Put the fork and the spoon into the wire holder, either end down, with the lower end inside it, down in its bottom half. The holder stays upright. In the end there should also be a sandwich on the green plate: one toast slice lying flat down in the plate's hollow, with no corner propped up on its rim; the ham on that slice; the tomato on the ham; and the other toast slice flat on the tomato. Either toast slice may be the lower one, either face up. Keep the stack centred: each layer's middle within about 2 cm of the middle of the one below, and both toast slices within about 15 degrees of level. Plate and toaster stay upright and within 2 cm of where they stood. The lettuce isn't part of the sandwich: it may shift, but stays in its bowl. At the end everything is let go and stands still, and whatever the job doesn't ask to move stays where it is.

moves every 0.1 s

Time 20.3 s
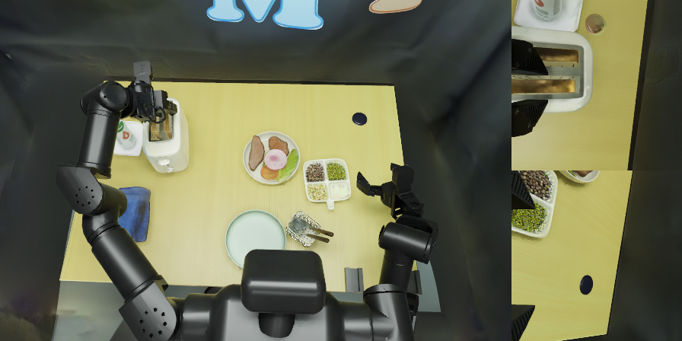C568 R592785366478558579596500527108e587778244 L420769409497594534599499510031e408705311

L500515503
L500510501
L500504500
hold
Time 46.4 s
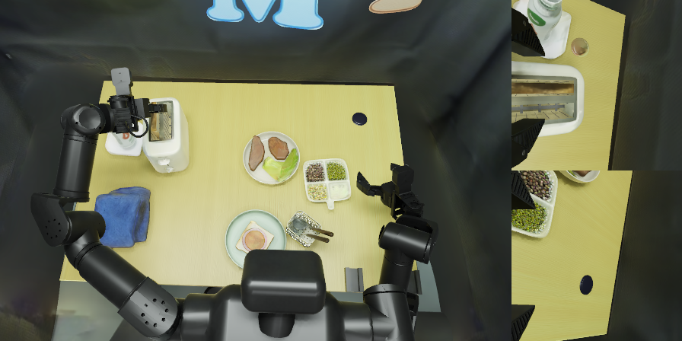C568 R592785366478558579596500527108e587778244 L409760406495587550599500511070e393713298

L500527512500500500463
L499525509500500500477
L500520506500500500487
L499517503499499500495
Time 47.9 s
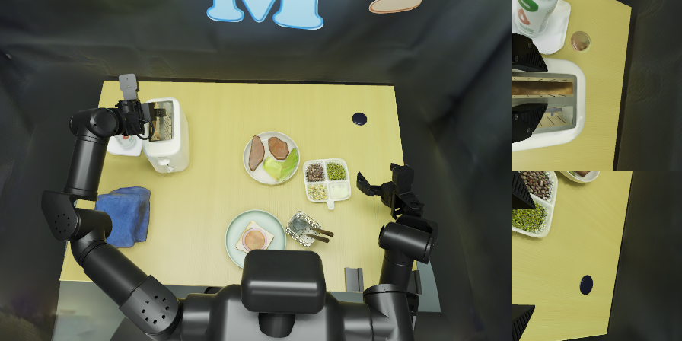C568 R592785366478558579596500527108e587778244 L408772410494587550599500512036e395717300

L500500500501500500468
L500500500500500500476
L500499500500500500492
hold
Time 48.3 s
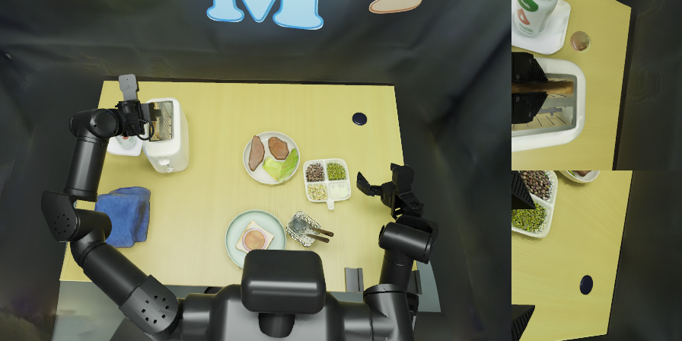C568 R592785366478558579596500527108e587778244 L408772410494587550599500512010e395717300

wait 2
L500487500
L500474500
L501459502
L501454502
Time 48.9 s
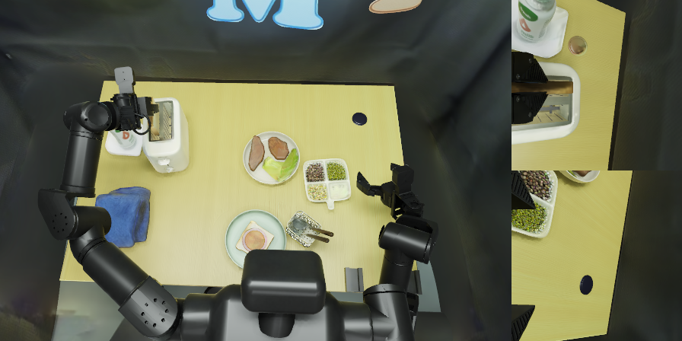C568 R592785366478558579596500527108e587778244 L408761409494587549599501511011e396713301

L503450500501501498500
L504450496500501497500
L516468479499503491500
L529486463498507485500
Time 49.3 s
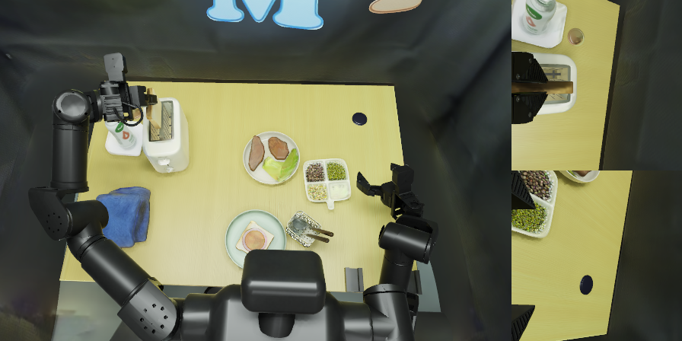C568 R592785366478558579596500527108e587778244 L415745403506587548599490507011e395707300

L529503453496508485500
L534506451495508484500
L536510450495509483500
L535512450495509483500
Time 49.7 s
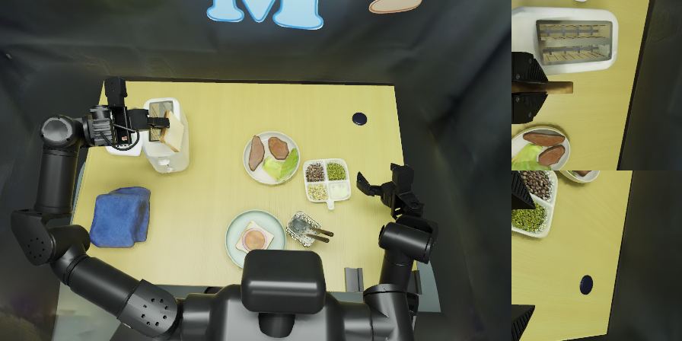C568 R592785366478558579596500527108e587778244 L430746382534585541593464496011e384712287

L536515450495508483500
L537516451495508484500
L537520451495509484500
L537521452496509483500
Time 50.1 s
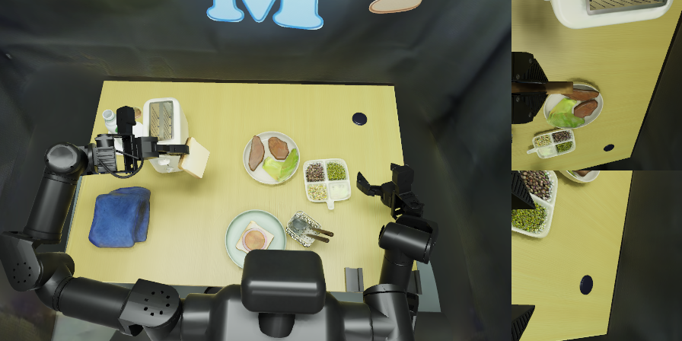C568 R592785366478558579596500527108e587778244 L446751363560574531580441487011e378714272

L536525452495508484500
L537527452495508485500
L536531453495508485500
L536531454494508485500
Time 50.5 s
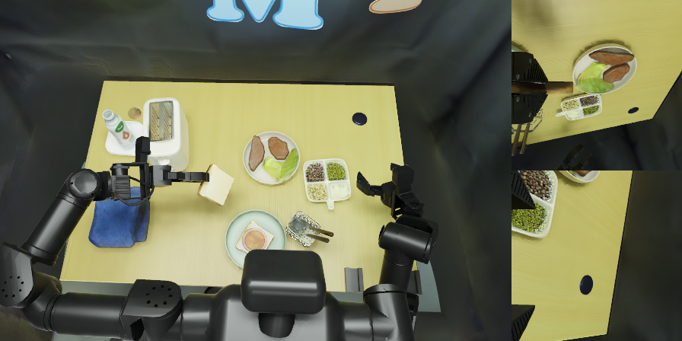C568 R592785366478558579596500527108e587778244 L461761345579558519561423482011e375712262

L537532454494508485500
L537532455495508485500
L537533455495508486500
L537533456495507486500
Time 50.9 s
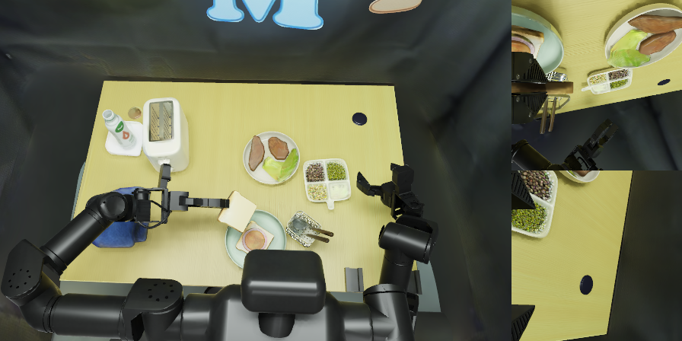C568 R592785366478558579596500527108e587778244 L477773328591540507541411480011e375716261

L535537460495506488500
L533541464495505490500
L524536477497503494500
L513533487
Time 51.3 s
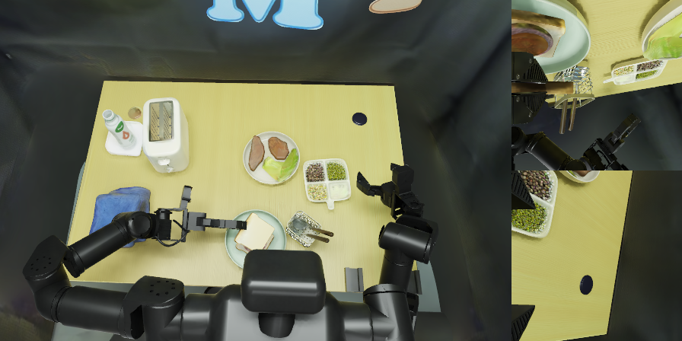C568 R592785366478558579596500527108e587778244 L489788316596530500529406481011e377725265

L505517496
L502506498
hold
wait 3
L499505500
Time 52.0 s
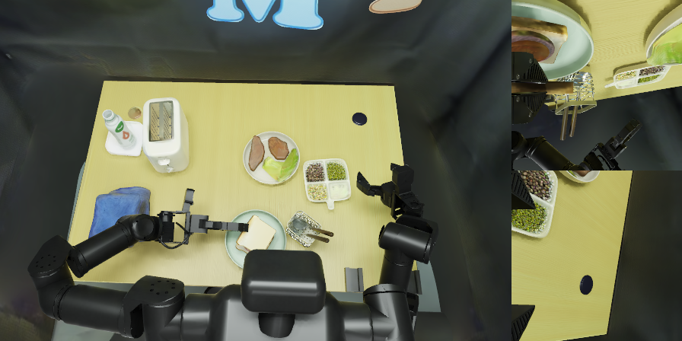C568 R592785366478558579596500527108e587778244 L489791316596529500529406482011e378727266

L498510500
L497513499
L497513500
L498513500
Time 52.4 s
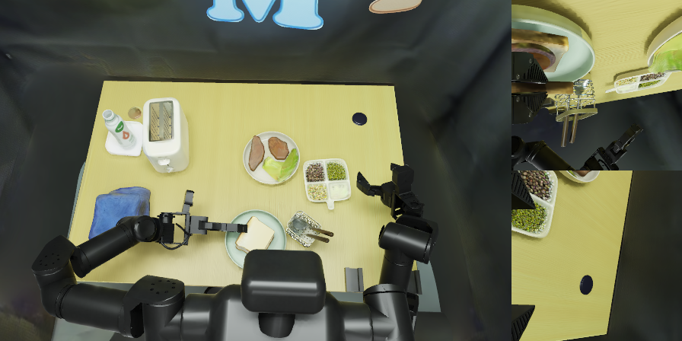C568 R592785366478558579596500527108e587778244 L488796316596529500529406481011e379729267

L498512500
L498507499
L499503499
hold
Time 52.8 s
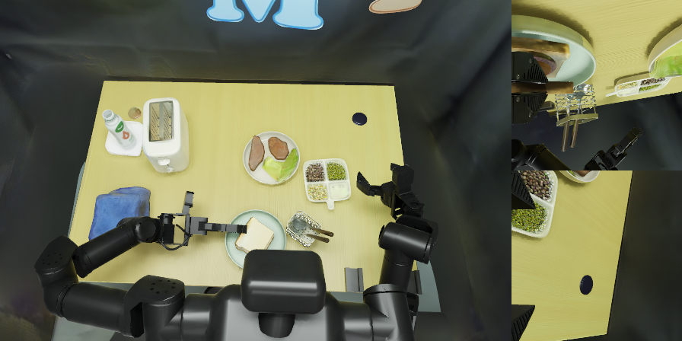C568 R592785366478558579596500527108e587778244 L488798316596529500529406482011e379730267

hold
L500502499502500504520
L501503499505500508520
L501502500509500514515
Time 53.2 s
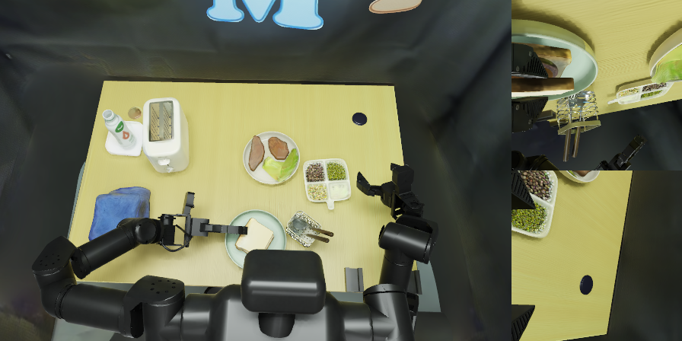C568 R592785366478558579596500527108e587778244 L488801315592539502538410478026e378728266

L501502501512500518505
L498498502512500517500
L495497504511501515500
L491488508508501511500
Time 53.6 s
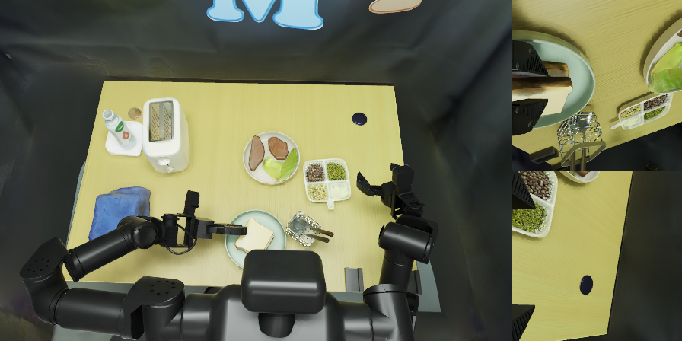C568 R592785366478558579596500527108e587778244 L486801317580559509558427465029e376722263

L488479509505501507500
L481469510506502506500
L476462510507503506500
L469464509511506510500
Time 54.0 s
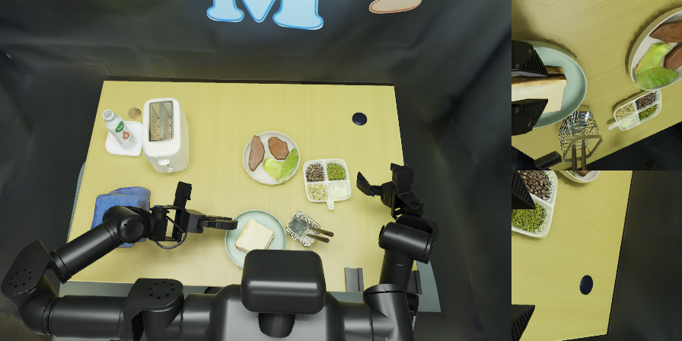C568 R592785366478558579596500527108e587778244 L477789319574567511564436457029e374713258

L464469505515509514500
L470476504513507513500
L479482503509505509500
L490491501505503505500
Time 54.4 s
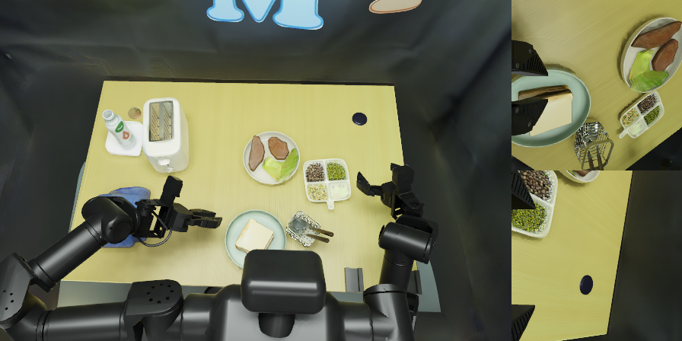C568 R592785366478558579596500527108e587778244 L466781321564575516568454443029e374705251

L497496501e500493499
Le500495501
hold
hold
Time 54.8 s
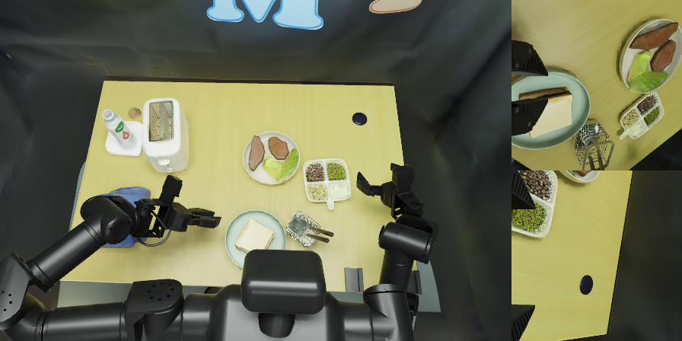C568 R592785366478558579596500527108e587778244 L465781321563576516569456442029e374703250

hold
hold
hold
hold
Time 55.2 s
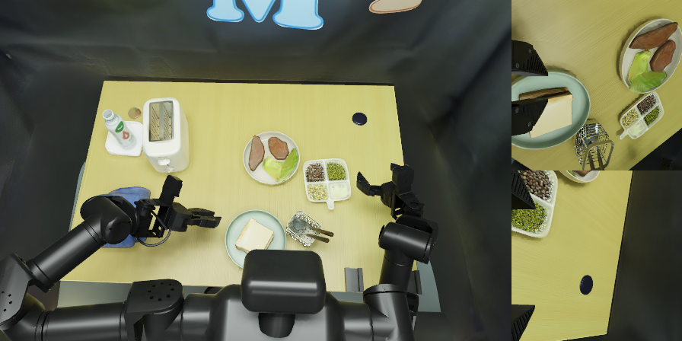C568 R592785366478558579596500527108e587778244 L465780321563576516569456442029e374703250

hold
hold
hold
hold
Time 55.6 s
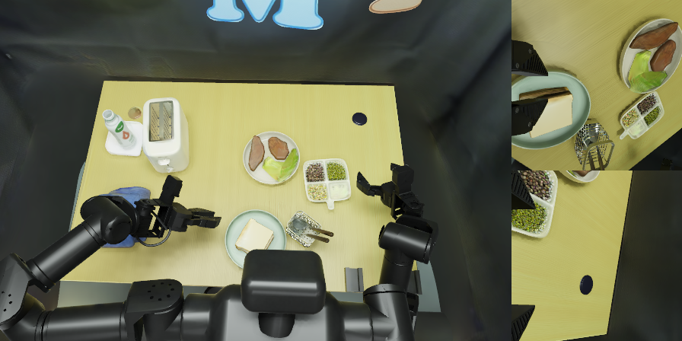C568 R592785366478558579596500527108e587778244 L465781321563576516568456442029e374703250

hold
hold
hold
hold
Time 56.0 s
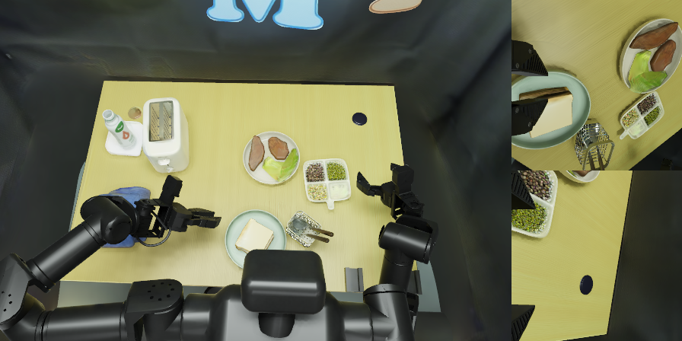C568 R592785366478558579596500527108e587778244 L465781321563576516568456442029e374703250

done
